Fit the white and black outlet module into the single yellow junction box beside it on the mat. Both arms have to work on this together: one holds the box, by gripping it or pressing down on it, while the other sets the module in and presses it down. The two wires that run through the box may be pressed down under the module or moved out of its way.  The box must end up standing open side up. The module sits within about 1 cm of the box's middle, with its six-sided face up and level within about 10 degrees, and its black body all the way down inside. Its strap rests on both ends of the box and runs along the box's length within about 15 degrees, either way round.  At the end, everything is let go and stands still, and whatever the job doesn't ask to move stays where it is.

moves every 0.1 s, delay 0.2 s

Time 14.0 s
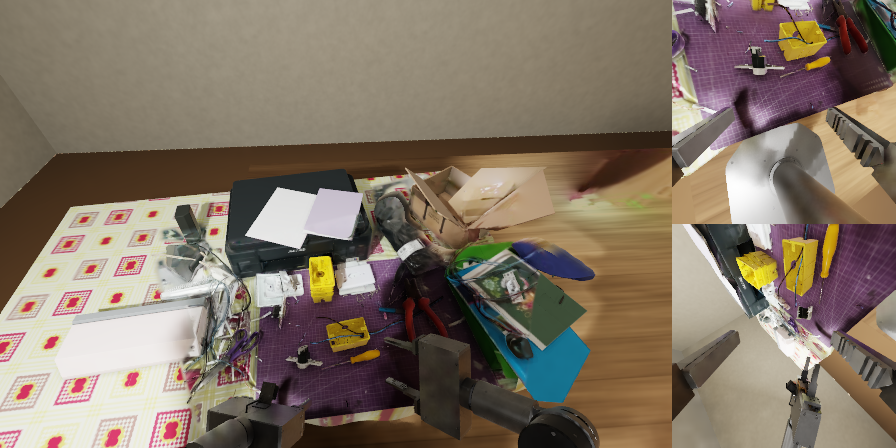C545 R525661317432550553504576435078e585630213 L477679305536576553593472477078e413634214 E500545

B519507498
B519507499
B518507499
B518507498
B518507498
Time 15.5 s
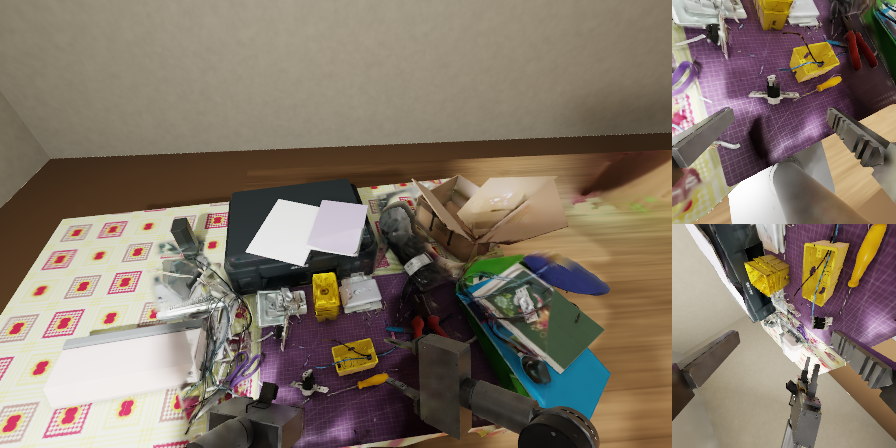C545 R525661317432550553504576435078e585630213 L477679305536576553593472477078e413634215 E500545

L501506505500500500467
L502512509500500500467
L503518515500501500486
L504523519e489507527
L504522519e488507529
L503520518
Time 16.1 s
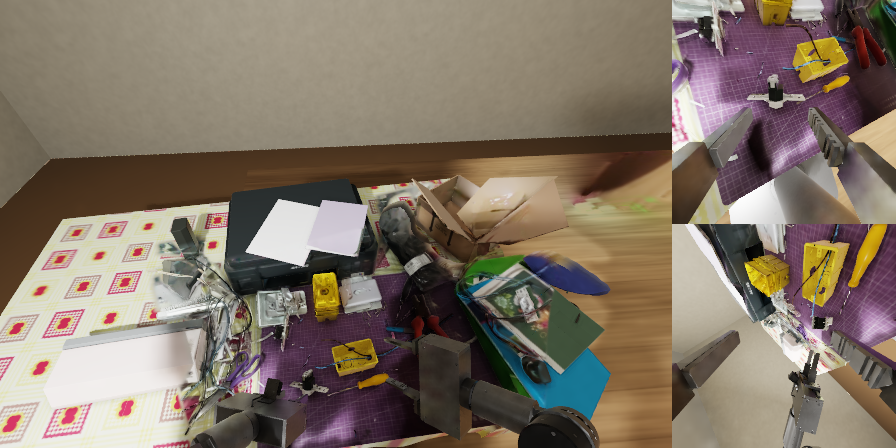C545 R525661317432550553504576435078e585630213 L478686309537577553593472476047e412635219 E500545

L503515514501501500500
L502510510
L501505505e494502511
L501501502e494501508
hold
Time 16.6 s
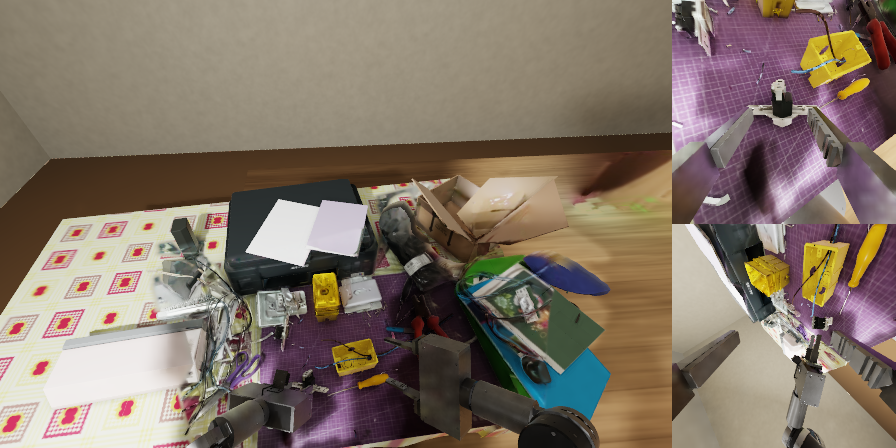C545 R525661317432550553504576435078e585630213 L480694316537576553593472475046e409637228 E500545

hold
hold
L501504502
L503507505
L506510508
L507512510e500500517
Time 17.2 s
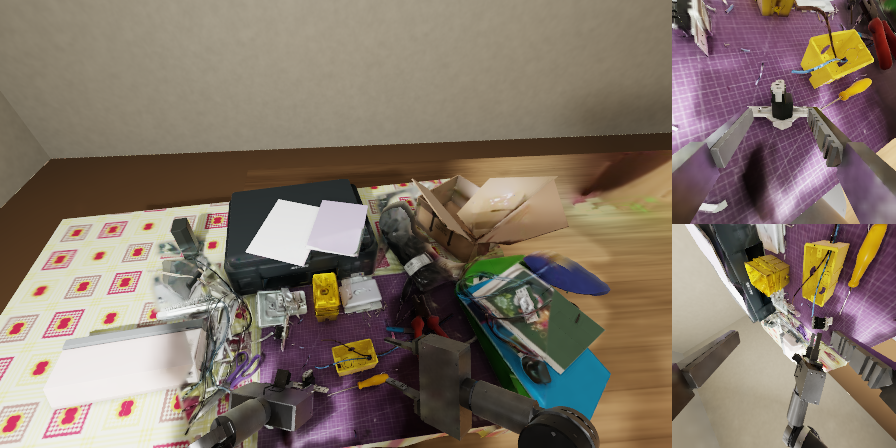C545 R525661317432550553504576435078e585630213 L480696317537576553593472475046e408637231 E500545

L507511509e499500519
L506510509
L505507507
L503505506
L502503503500500500460
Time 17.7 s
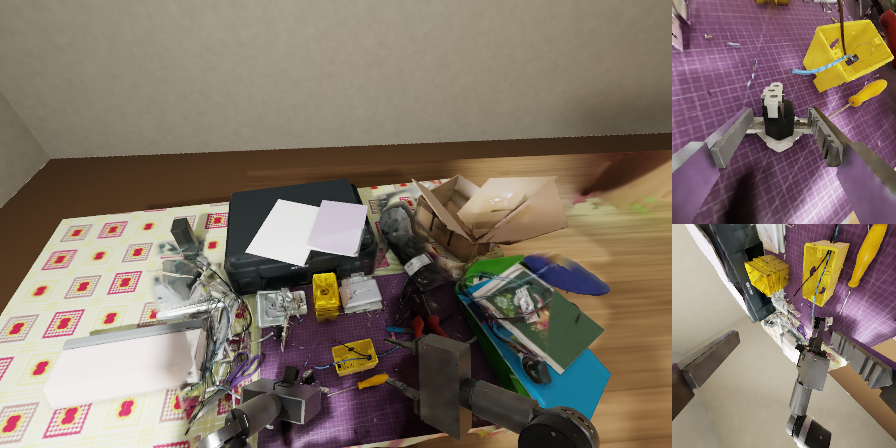C545 R525661317432550553504576435078e585630213 L484701321537576553593472475046e409637237 E500545

L501500501500500500460e497500505
L500500500500500500475e496500504
L500500500500501500479
L500500500500500500479
L500500500500500500479
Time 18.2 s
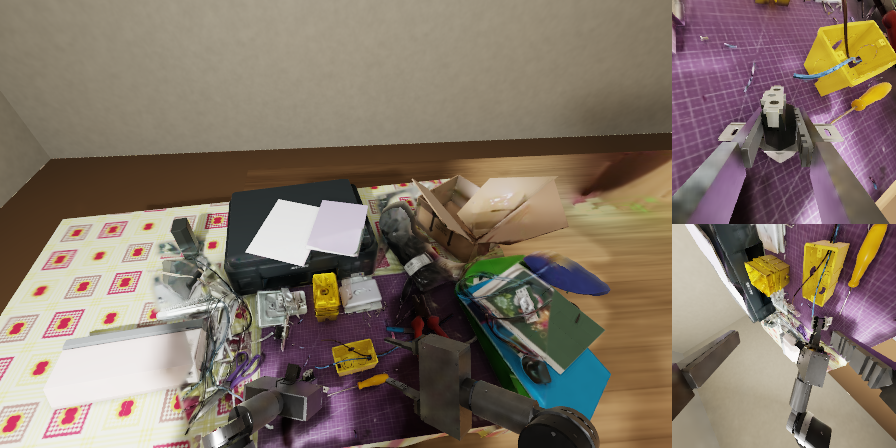C545 R525661317432550553504576435078e585630213 L484702322537576553593472475022e409637239 E500545

hold
hold
hold
hold
R497501501500500500468 L500487500498497497490
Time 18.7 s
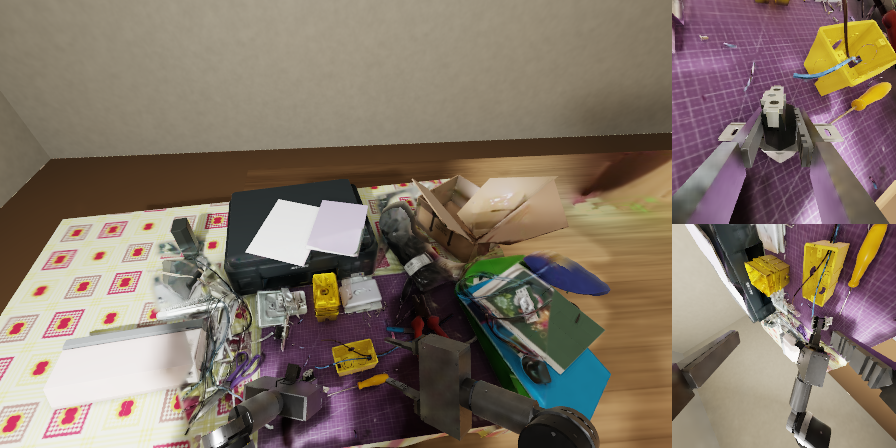C545 R525661317432550553504576435078e585630214 L484702322537576553593472475022e409637239 E500545

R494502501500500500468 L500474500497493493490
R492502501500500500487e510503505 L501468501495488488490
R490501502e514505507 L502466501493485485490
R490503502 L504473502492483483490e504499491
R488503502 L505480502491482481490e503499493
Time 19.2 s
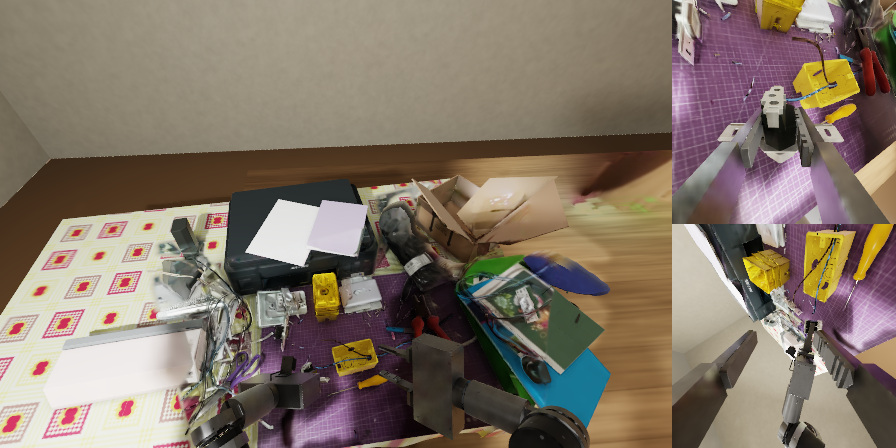C545 R522662317431550553503575434048e586631215 L485689323541574554589456492023e411637235 E500545

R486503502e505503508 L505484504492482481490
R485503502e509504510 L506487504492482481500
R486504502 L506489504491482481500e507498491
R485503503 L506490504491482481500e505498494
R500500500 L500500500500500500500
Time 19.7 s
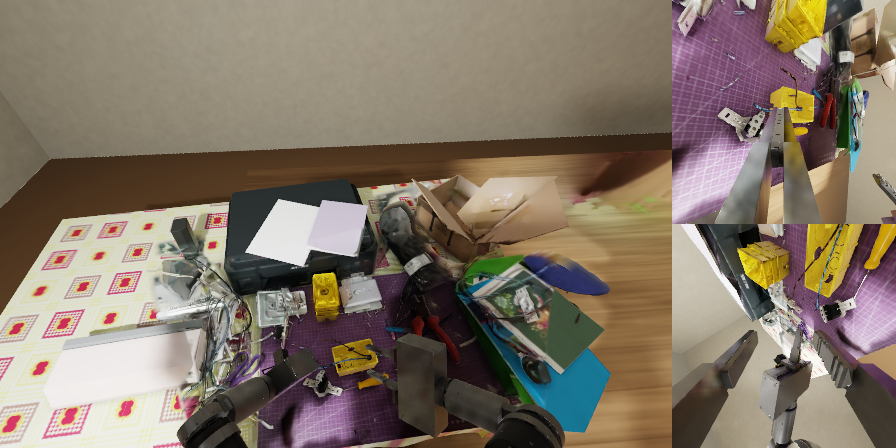C545 R515664318432550553504576435047e588632218 L487681324547567557564429530000e415636230 E500545

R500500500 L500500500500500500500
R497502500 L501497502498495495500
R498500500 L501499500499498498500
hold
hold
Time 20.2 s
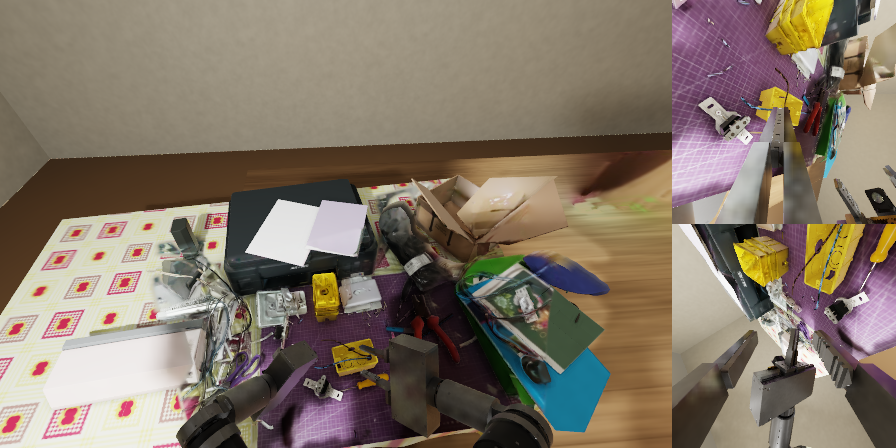C545 R513665318432550553504575434047e587631218 L488679325548565558557426536000e415636229 E500545

hold
L500502498501504504540
L501505495503508509540
L501508493504512514528
L501510491505515517500e484504525
L501511491506516519500e486503526
L500512491506517521500
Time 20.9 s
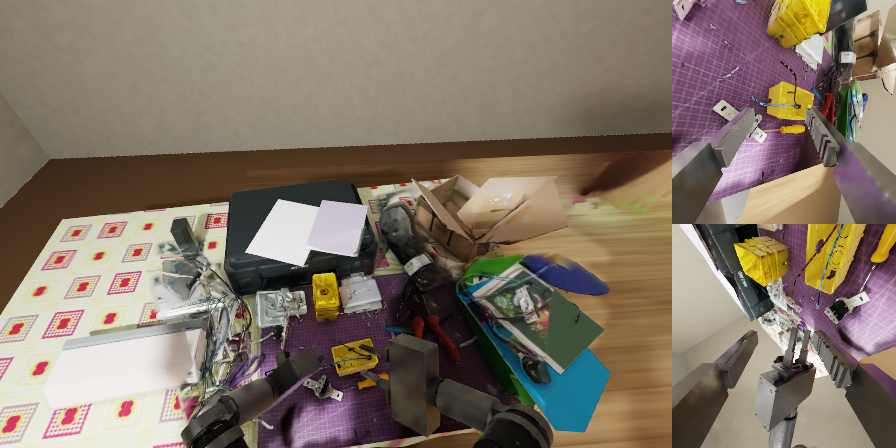C545 R513664318432550553504575435047e587631218 L489683322545571554575437521044e413636234 E500545

L501511490506517521500
L501511490506518521500
L501511490506518521500
L500512490506517520500e516497498
L501510491505515518500e519497491
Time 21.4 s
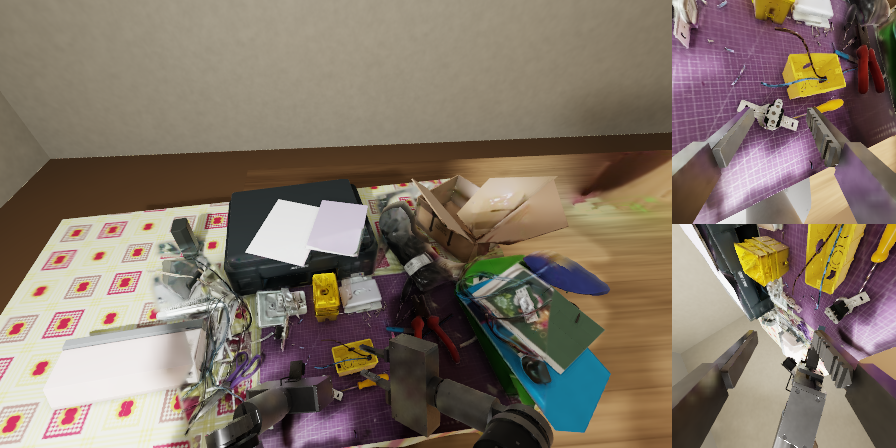C545 R513664318432550553504575435047e587631218 L489689316532581550595471487044e412636243 E500545

L501510490504513516500
L501507494503511513500
L500505496502508509500e512498492
L501501498502504504500e510499489
L501501498
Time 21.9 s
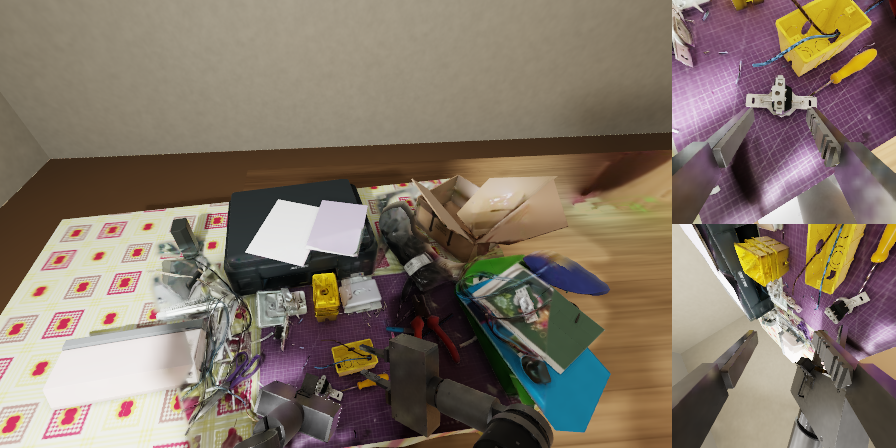C545 R513664318432550553504575435047e587631218 L489694313521584550593497465044e417635244 E500545

hold
hold
hold
L500502502
L501505504
L502509506
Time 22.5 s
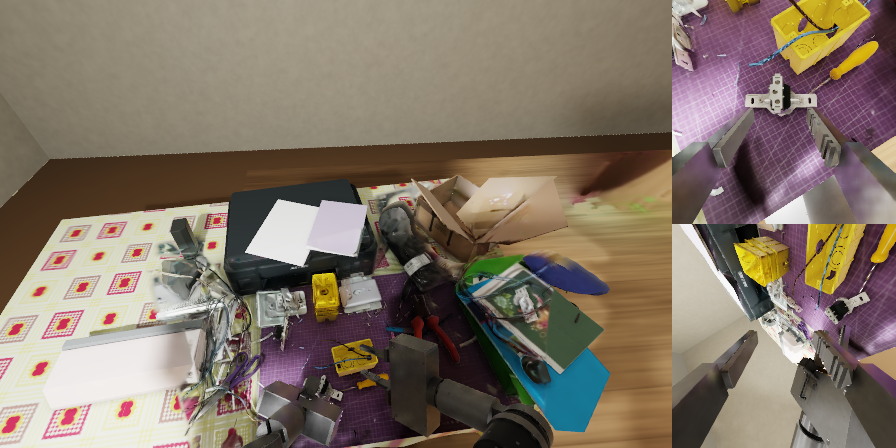C545 R513664318432550553504575435047e587631218 L490694312521584551593500462044e420635241 E500545

L503511507e509497499
L503511508e510497500
L504512508
L503511508
L502509507
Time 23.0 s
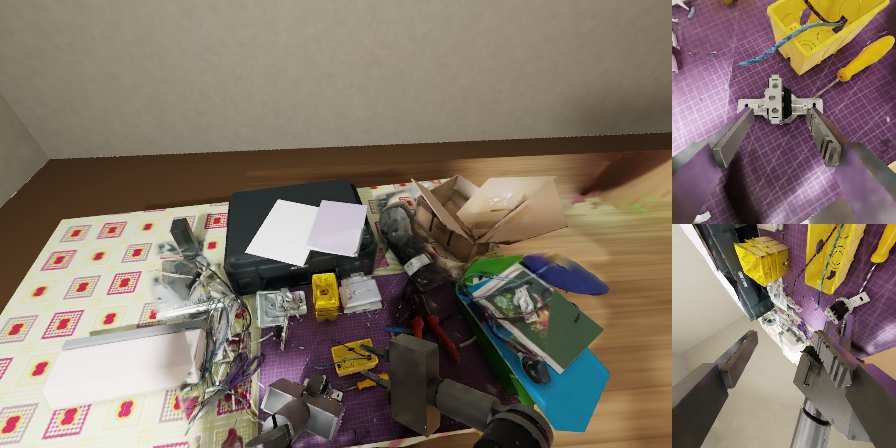C545 R513664318432550553504575435047e587631218 L491700316521584551593500463044e422634243 E500545

L502506505
L501504504
L500502502500500500460
L500500500500500500460
L501500500500500500476
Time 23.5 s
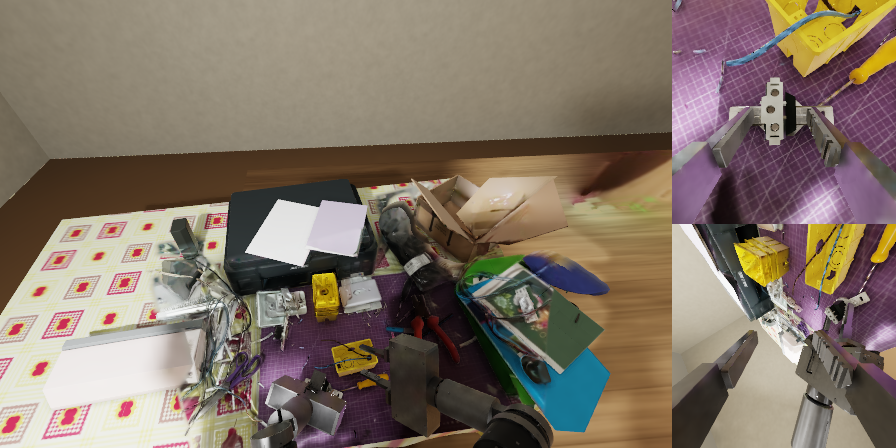C545 R513664318432550553504575435047e587631218 L491703318521584551593500462034e423633245 E500545

L500500500500500500479
L500500500500500500479
L500500500500500500479
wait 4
L500487500496498495490
L501475500492496490490
Re513504507 L501469500488494485490
Re518505509 L501467500485492481490
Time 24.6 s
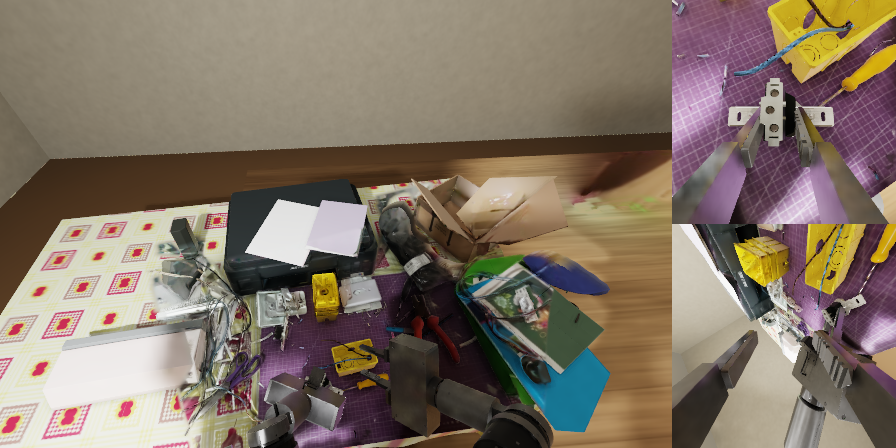C545 R513664318432550553504575435047e587631219 L492699319524584548593494464022e422634245 E500545

L502474502483491478490
L503481504483492477490e475503521
Re517504509 L503484505483492477490e468502525
Re521505511 L502486506483492478490
L503487507483491477490
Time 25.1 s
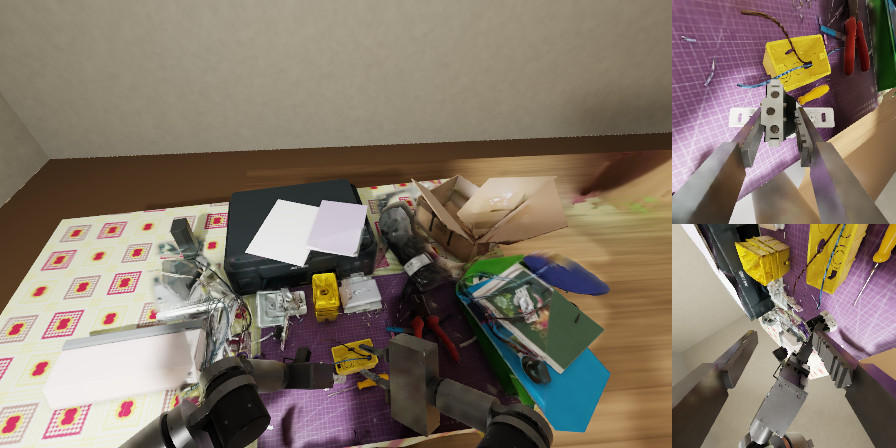C545 R513664319431549553503575434047e590632220 L493686319551582528586451486022e415635249 E500545

L504488507483491477490e474499514
L503489507483491477490e472498516
Re516503510 L502490507483492478490
R497501501e515503512 L503489507483491477490
R496502502 L503488507483491477490
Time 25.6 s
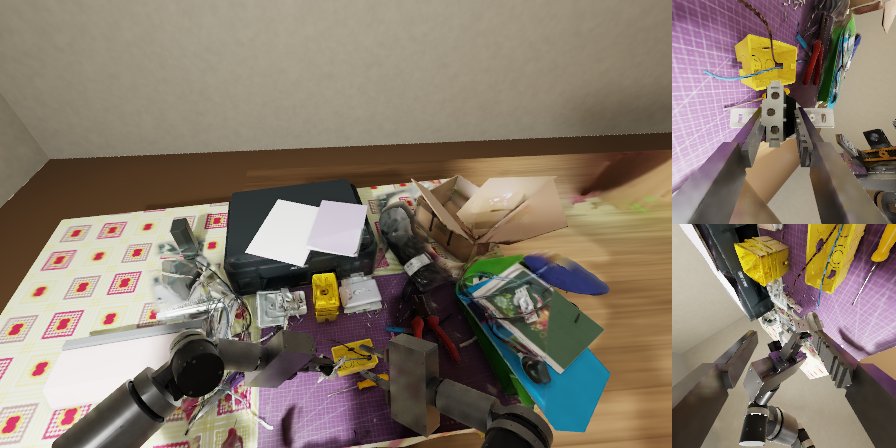C545 R513664318431550553503575434047e595633223 L495679322580558514554419522022e402634257 E500545

R494502502 L502489507482491477490e491497508
R494502502 L503489508482491477490e496497509
R494502501e506501510 L502490508484492479490
R494502501e508502511 L502490506485492481490
R496502501 L502492505489494485490
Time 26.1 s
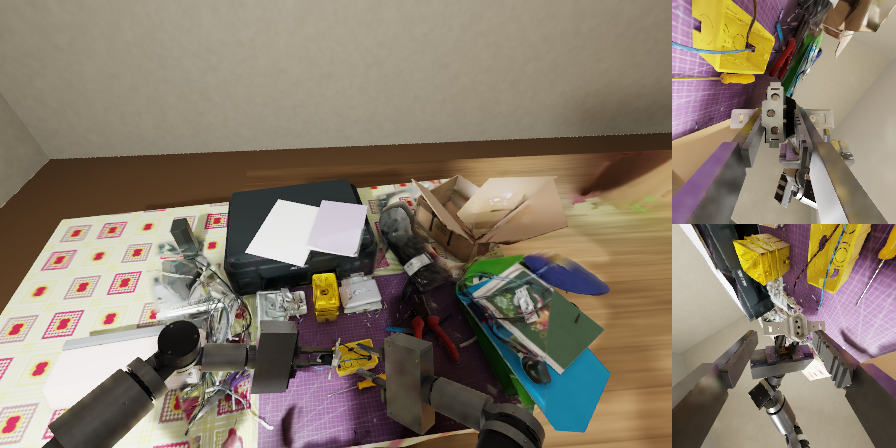C545 R510665320431549553503576435047e596634226 L497674325596525514513417554022e400633260 E500545

R497501501 L502494504492496489490
L502496502496498495490
Le496500502
Le495500503
hold
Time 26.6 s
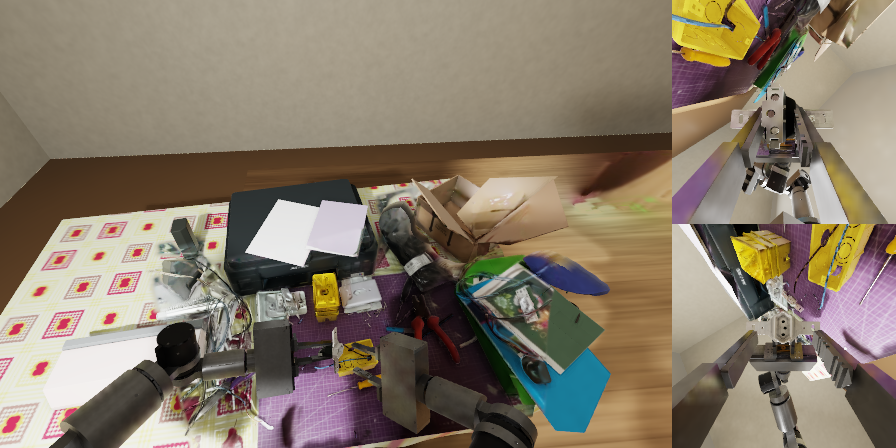C545 R509666320432550554504576435047e597634228 L498671327598511518497424564022e403632261 E500545

hold
hold
hold
hold
R497502502
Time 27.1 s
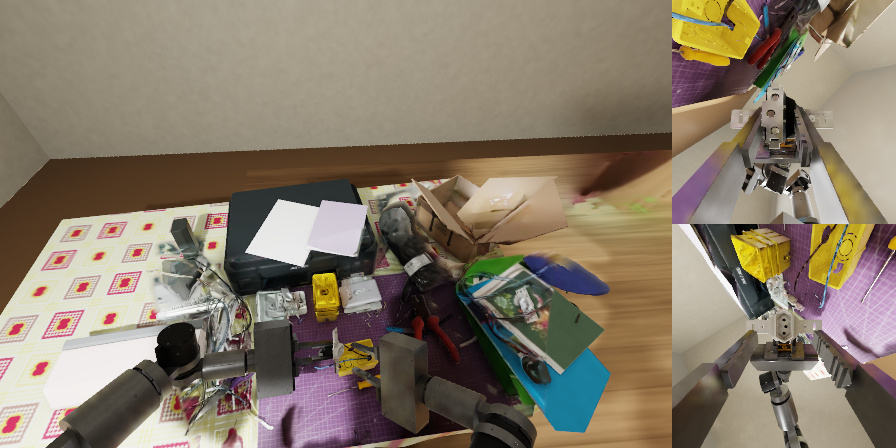C545 R509665320431549554503576435047e597634228 L498671327598511519497424565022e402632262 E500545

R494503504
R490505506
R488506508500499501500e500500516
R489505509e502501517
R491506508
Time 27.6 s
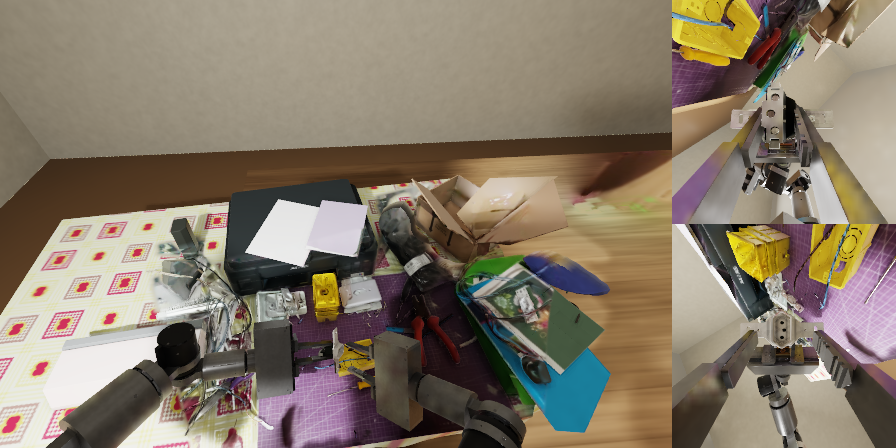C545 R505667322431549553503576435047e596634231 L498671327598511519497424564022e402632262 E500545

R493505505
R494503504501500501500
R497501503501500500460e504500507
R499500501500500500460e505500506
R501500500501499500474
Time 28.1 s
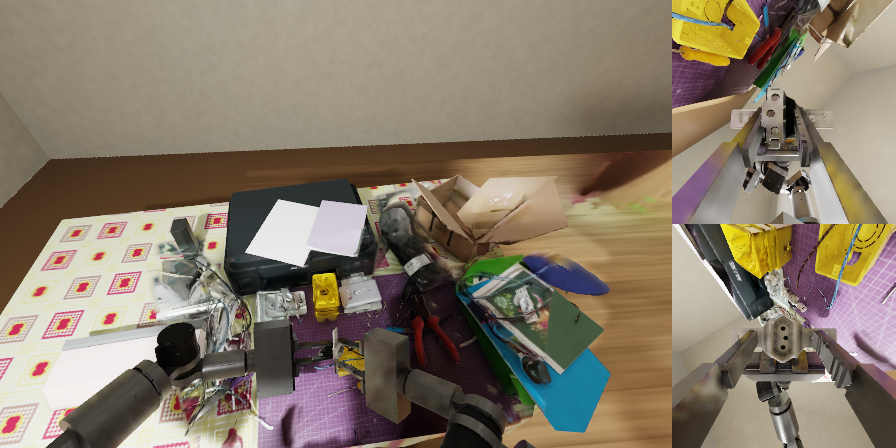C545 R502670325430548553503576435037e595634235 L498671327598511519497424564022e402632262 E500545

R500500500500499500479
R500501500500500499479
R500500500500500500479
hold
hold
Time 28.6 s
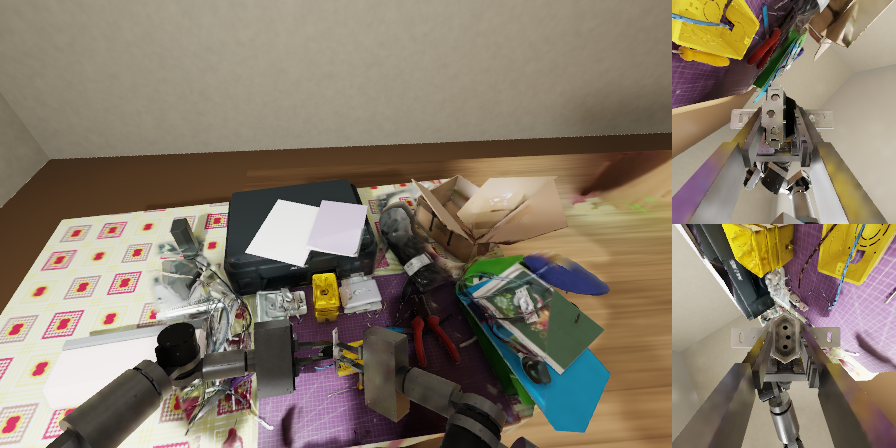C545 R501670325430548553503576435022e596634237 L498671327598511519497423564022e402632262 E500545

hold
hold
L500500500500500500514
L500499500500500500513
L499500500500500500507
hold
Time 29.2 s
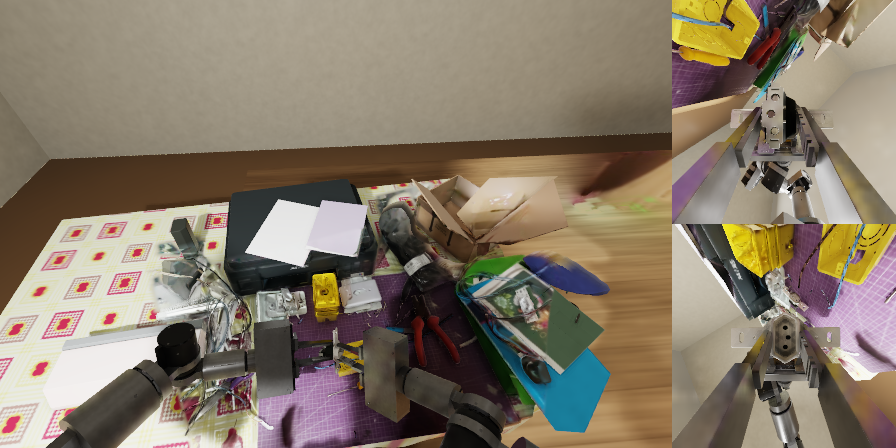C545 R501670325430548553503576435022e596634237 L498671327598511519497424564036e402632262 E500545

hold
hold
L493499499500500500540
L486498497500500500540
L480498495499500500524
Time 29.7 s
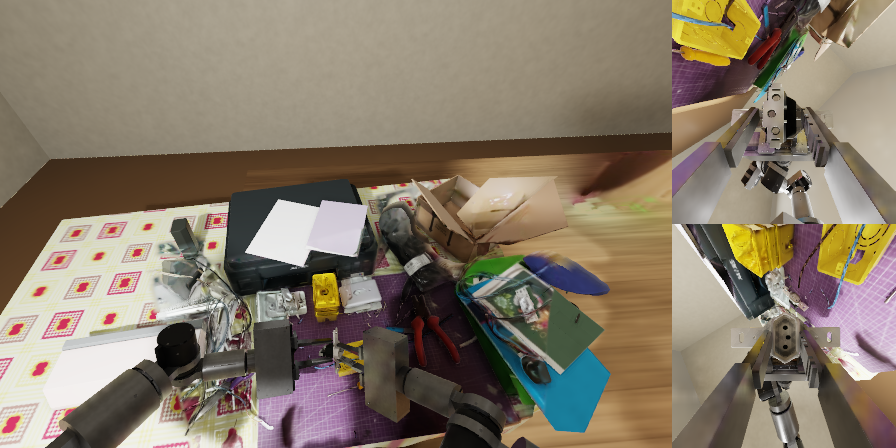C545 R501670325430548553503576435022e596634237 L497671327598511519497423564045e401632261 E500545

L475499495
R501502502502496494490 L481505497493497503500
R502503503504493489490 L488510500487494505500
R504505505505489484490e518496540 L496514501486494506500
R505506505506486481490e518492549 L500515502485494507500
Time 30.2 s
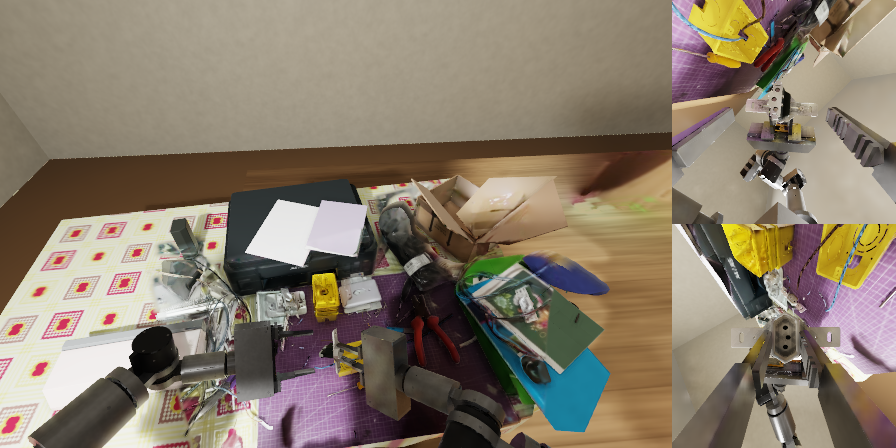C545 R502670326431552551513577438022e598633243 L487672326596517521496431572078e394634257 E500545

R508507508508484478490 L502514503485494507500e490500501
R506507507507483477490 L503515503485493507500
R506506507507483477490 L504515503486493506500
R506506508508484478490 L505514504486494506500
R506506508508484478490 L506514504485494507500
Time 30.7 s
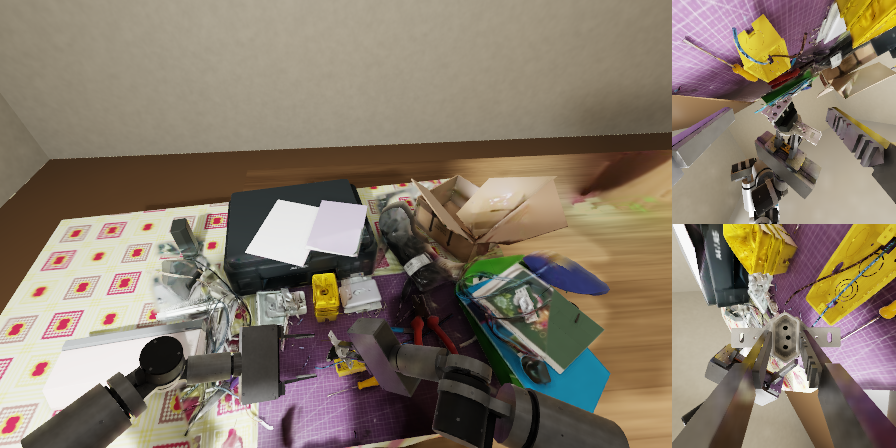C545 R505674328443572539559569458022e601627265 L488680327590535525493454589078e391634256 E500545

R505506507507484478490 L506514504486494507500
R505505507507484477490 L506514504486494506500
R505505507507483477490 L506514504486494506500
R505505507507483478490 L505512503487495506500
R505505507508484478490 L505511503488495506500
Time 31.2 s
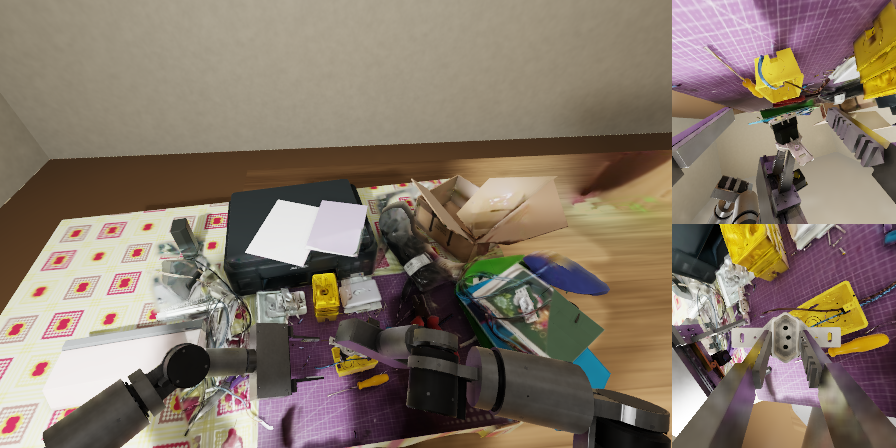C545 R508678332463586536589544487022e594618280 L491687329583551523486478597078e396634259 E500545

R504505506507485480490 L504510503489496505500
R503504506506486481490 L504508502491497504500e505495514
R503503505505490485490e481484508 L503506502494497502500e500495512
R502501503504493490490e486487506 L501504502496498502500
R501500502502496495490 L500502501497499501500
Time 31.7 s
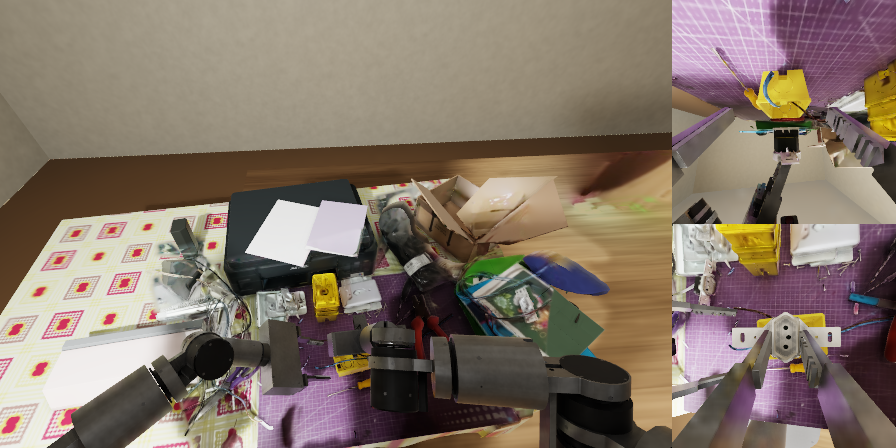C545 R510681335488591540598505519022e582609287 L494693330576562518479498598078e403632264 E500545

hold
hold
hold
hold
L504503501
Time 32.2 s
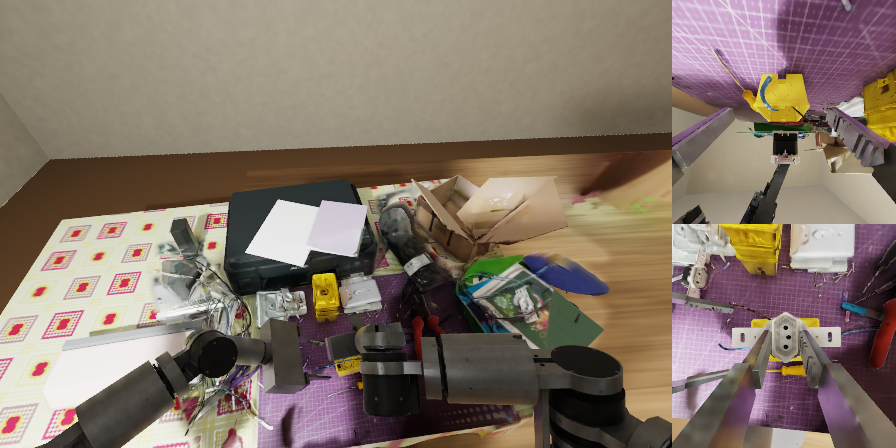C545 R511681336491591541598500522022e579606288 L494693330575564517478500597078e403631265 E500545

L508506502
L512509503
L515511504500499500500
L516510505
Re500494505 L515509504e507491516
Re500493506 L511507503500499500500e502492515
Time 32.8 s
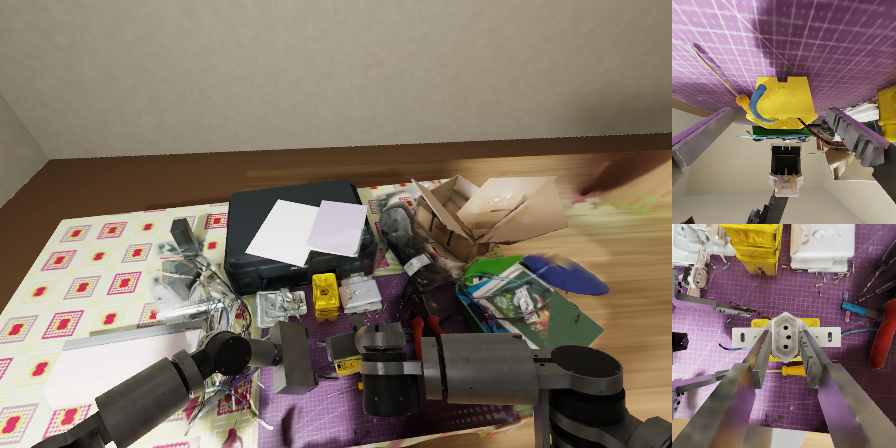C545 R511681336491591541598500522022e579606288 L499698331575564517478500597078e408629268 E500545

L507505503
R500504500 L504502502500499500470
R500508500 L502500501500500500470
R500513499 L500500500500500500488e493498507
R500516499 L500500500500500500489e492498507
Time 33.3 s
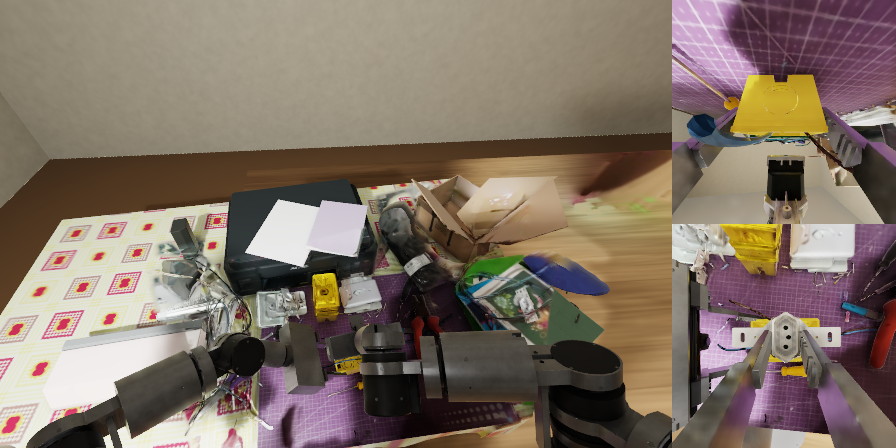C545 R511682336491591541598500522022e579605289 L503701333575564518476500597061e411627273 E500545

R499518499500499500490 L499501500500500500489
R499518499
R499514499
R500509499
R500504499e500495504 Le495498506
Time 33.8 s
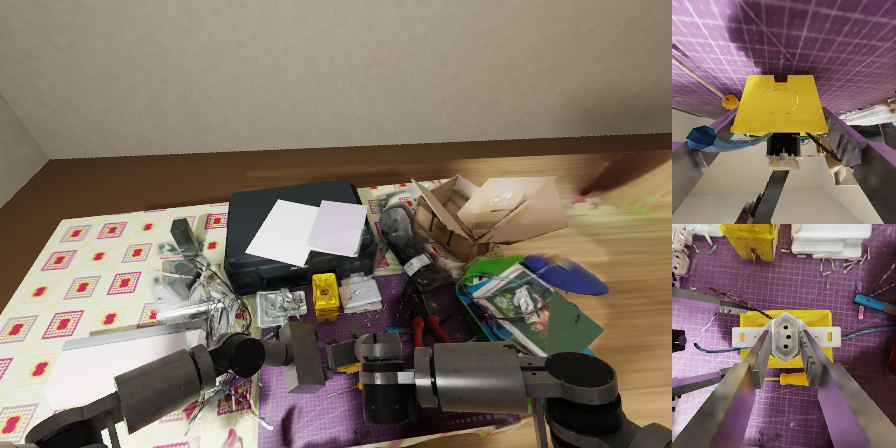C545 R511691336491591541597500522022e577608286 L504701333575564518476500597060e409626275 E500545

Re500494506 Le495498505
hold
hold
hold
hold
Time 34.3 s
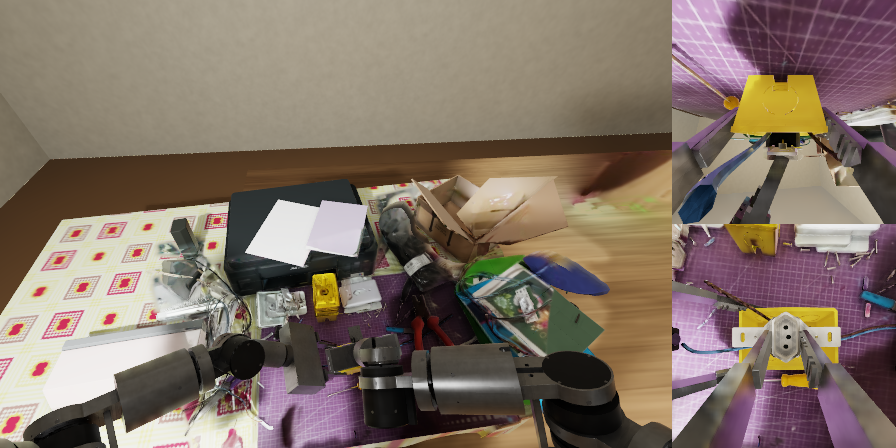C545 R511692335491591541597499523022e576607286 L504701333575564518476500597060e408626276 E500545

hold
hold
hold
hold
R500501500
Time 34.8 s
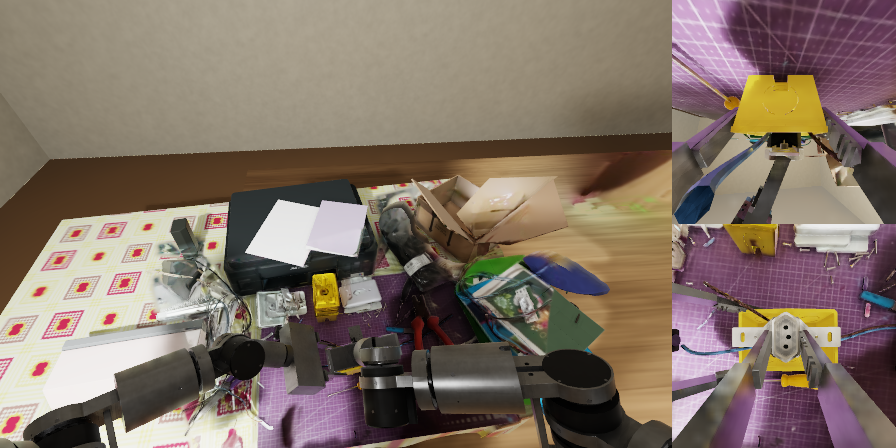C545 R511692335491591541597500523022e577607286 L504701332575564518476500597060e408625276 E500545

R501502500
R501503500
R501504500
R500503500
R500502500
R500502500
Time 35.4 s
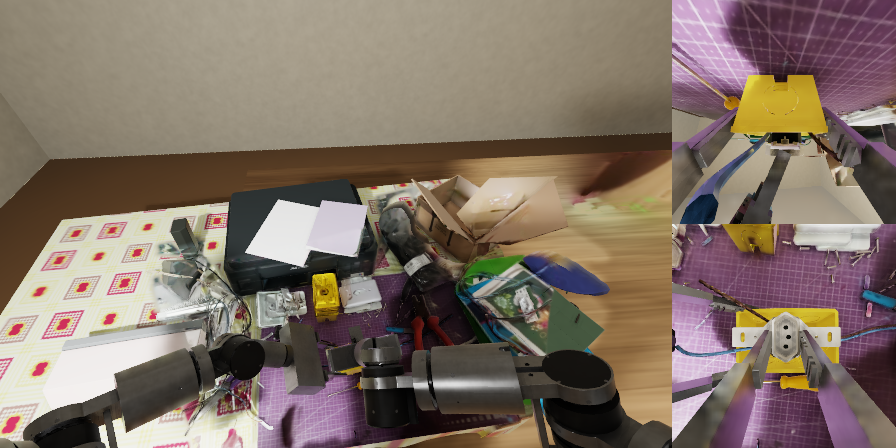C545 R511693335491591541597500523022e577607286 L504701332575564518476500597060e408625276 E500545

R500503500
R500503500
R500502500
R500502500
R500503499
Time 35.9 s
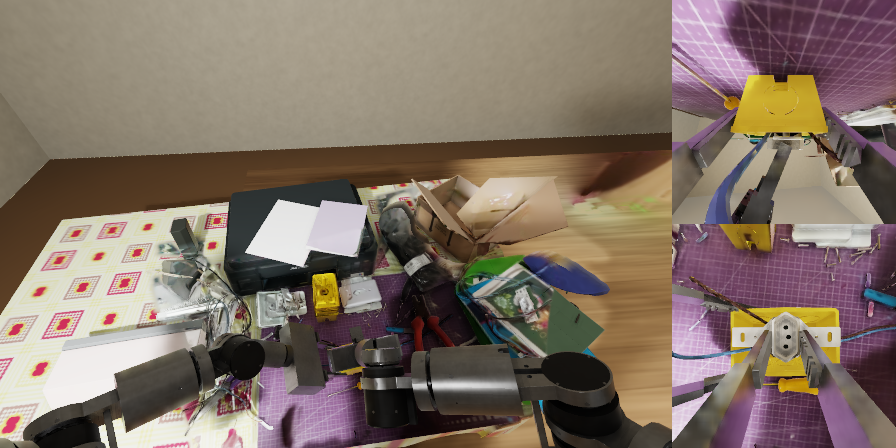C545 R511695336491591541597500522022e576607286 L504701332575564518476500597060e408625276 E500545

R500503499
hold
hold
R499500500
hold
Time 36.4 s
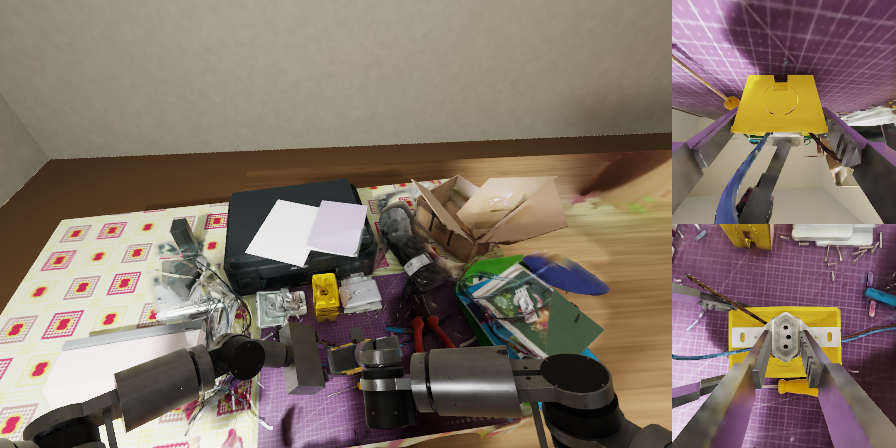C545 R511695336491590542597499523022e576608285 L504701332575564518476500597060e408625276 E500545

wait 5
R500499500
R501498500
hold
hold
hold
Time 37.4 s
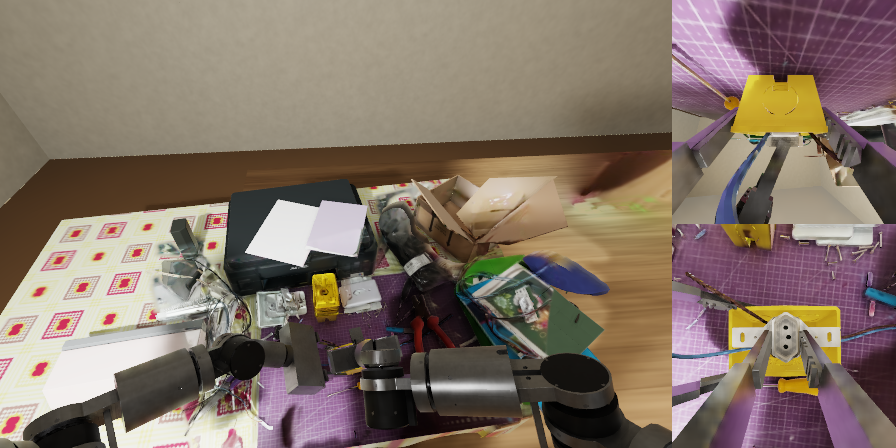C545 R512695335491591541597499523022e576608285 L504701332575564518476500597060e408625276 E500545

hold
hold
R500500499500500500524
R500500500500500500524
R500500500500500500515
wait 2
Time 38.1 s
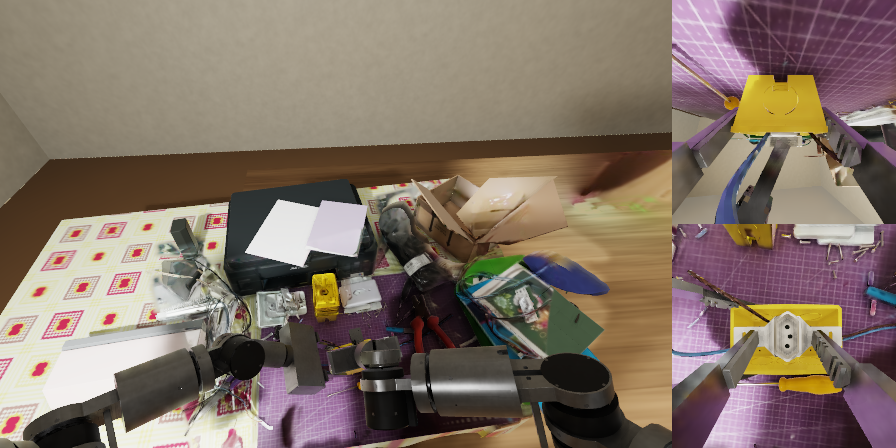C545 R511695335491591541597499523046e576608285 L504701333575564518476500597060e408625276 E500545

hold
R500494500
R500489500
R501481499 L500499500500500500519
R502476496 L500499500500500500519
R506474491 L500500501500500500507
R509472486
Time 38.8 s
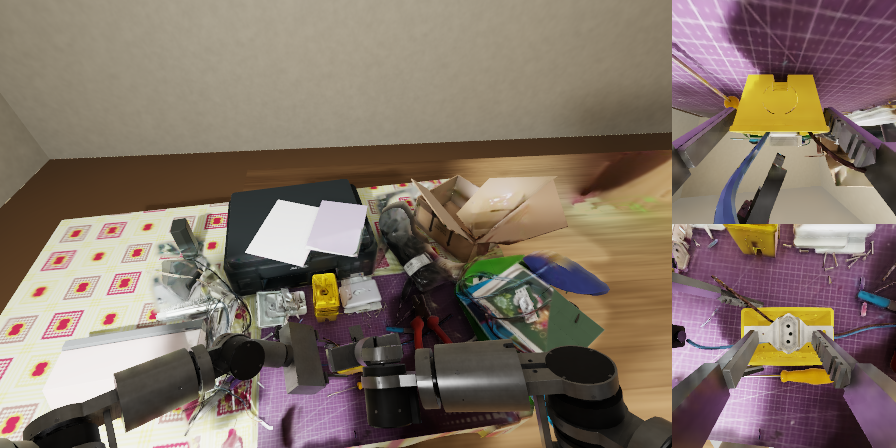C545 R511689334490591541597500523046e579606288 L504701333575564518476500597075e408626276 E500545

R510476486 L496496499
R509480488 L492493498
R506485491 L486491496
R504489493 L483487495
R502494496 L479485494
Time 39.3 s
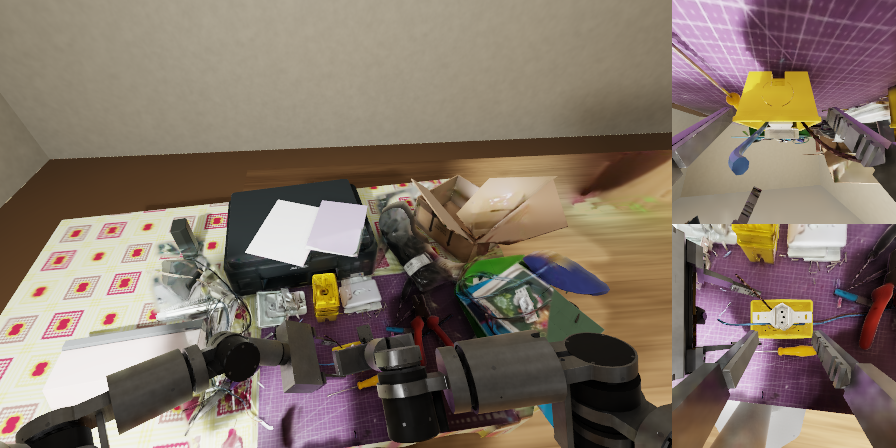C545 R515676327490591541597500523046e585605291 L501698332575563519476500597079e403627274 E500545

L477483494
L479484495
L481487495
L486490496e489504490
L490493497e494503491
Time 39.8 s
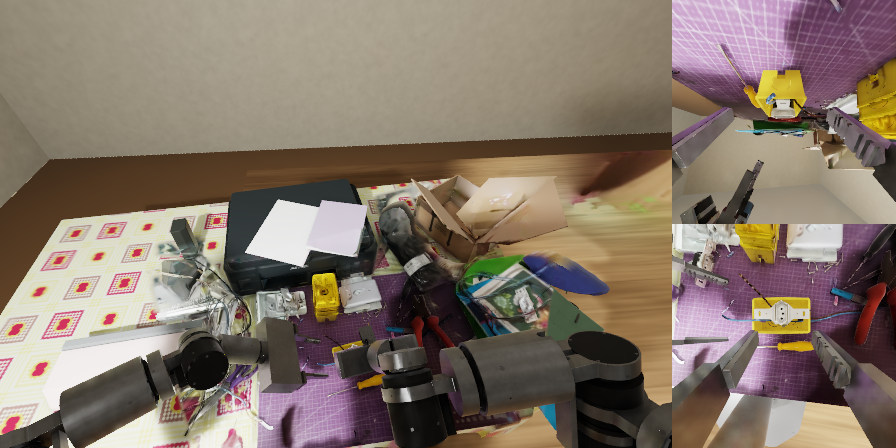C545 R515675326490591541597500523046e586605292 L490689329575564518476500597079e392629270 E500545

L495497499
L498500500
hold
hold
hold
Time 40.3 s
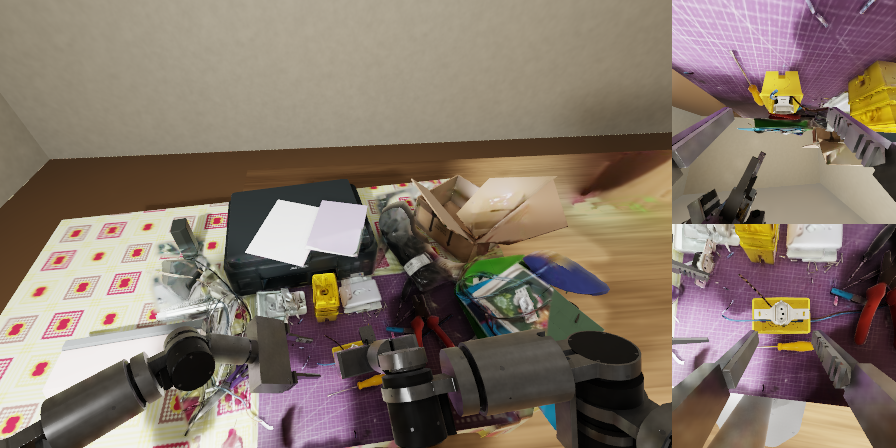C545 R515675326490591541597500523046e586605292 L488687329575564518476500597079e389630268 E500545

hold
hold
hold
hold
hold
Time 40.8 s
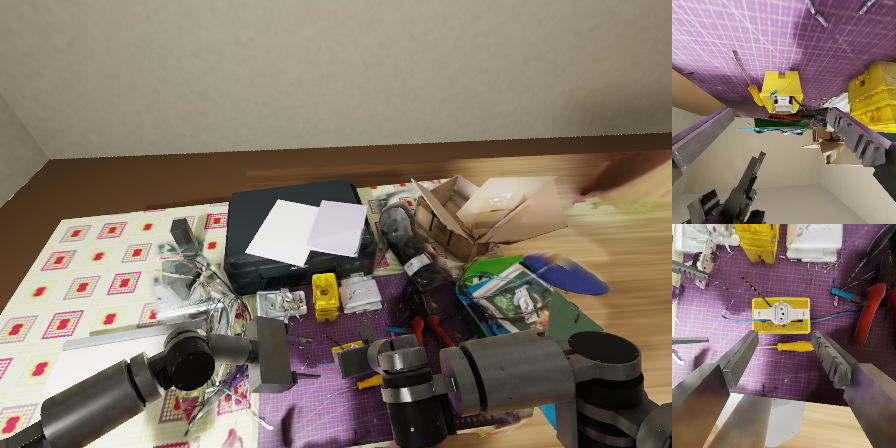C545 R515675326490591541597500523046e586605292 L488687329575564518476500597079e389630268 E500545

hold
hold
hold
hold
